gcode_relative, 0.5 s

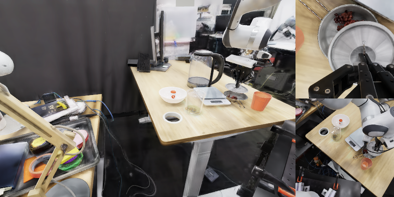R 435 -361 72, 6 -2 -100, 97 -22 6, 4. Camera 216 540 411, 65 -59 -48, -67 -74 -1

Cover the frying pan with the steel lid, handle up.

G91 G1 X-1.0 Y2.0 Z-0.5 A0.1 B0.1 C0.0 S0.1
